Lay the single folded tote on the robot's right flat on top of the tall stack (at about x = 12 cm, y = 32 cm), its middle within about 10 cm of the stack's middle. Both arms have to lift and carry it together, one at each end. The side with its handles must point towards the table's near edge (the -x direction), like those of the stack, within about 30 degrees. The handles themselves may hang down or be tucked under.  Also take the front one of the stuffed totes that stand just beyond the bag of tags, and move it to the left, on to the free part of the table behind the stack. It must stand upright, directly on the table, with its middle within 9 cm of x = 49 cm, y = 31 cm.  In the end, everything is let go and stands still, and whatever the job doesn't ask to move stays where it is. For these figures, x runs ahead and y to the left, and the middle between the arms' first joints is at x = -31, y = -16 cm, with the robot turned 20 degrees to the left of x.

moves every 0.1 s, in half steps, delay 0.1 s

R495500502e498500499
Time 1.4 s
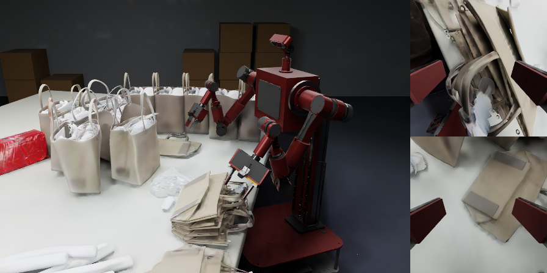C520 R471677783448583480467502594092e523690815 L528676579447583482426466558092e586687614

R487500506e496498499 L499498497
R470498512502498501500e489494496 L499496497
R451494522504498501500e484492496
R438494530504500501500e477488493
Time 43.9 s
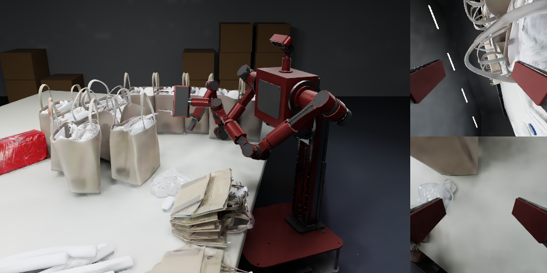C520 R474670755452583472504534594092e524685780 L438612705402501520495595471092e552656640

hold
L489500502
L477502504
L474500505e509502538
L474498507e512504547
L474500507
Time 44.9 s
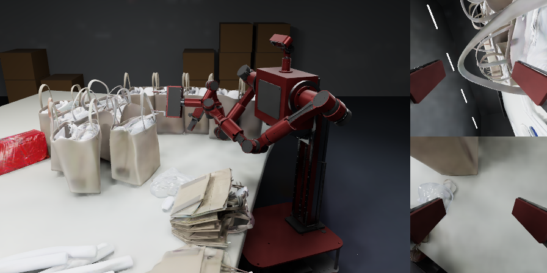C520 R474670755452583472504534594092e524685780 L428613707402501520495595470092e552652647

L474498507
L474500507
L476498506
L474498505
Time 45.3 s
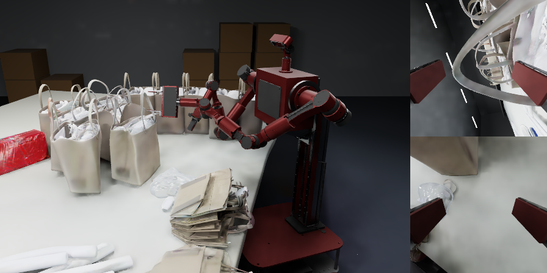C520 R474670755452583472504534594092e524685780 L423614708402501519496595470092e551649652

L473498505
L474498507
L474498507500498500500
L472498507
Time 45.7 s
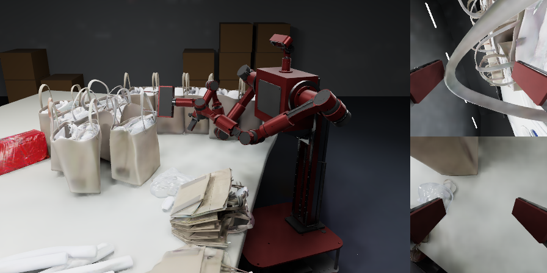C520 R474670755452583472504534594092e524685780 L417614709402502519496596471092e549644654

L476498506
L488498504499500502460
L497498501499500502460
L500500500500500500460
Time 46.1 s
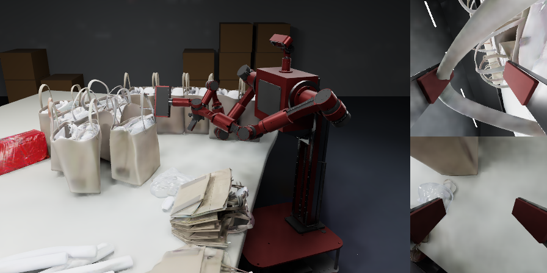C520 R474670755452583472504534594092e524685780 L413614710402501518495595471063e548639656

L500500500500500500460
L500500500500500500462
L500500500500500500467
L500500500500500500467
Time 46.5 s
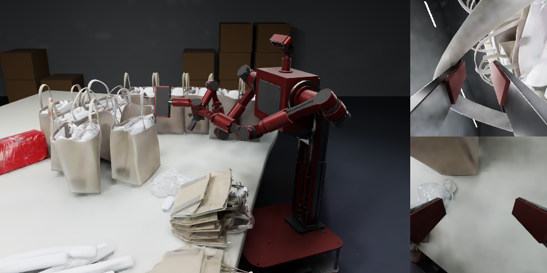C520 R474670755452583472504534594092e524685780 L413614710402501518496595471034e548639656

L500500500500500500467
L503488497
L508476496
L511472498
L511474498
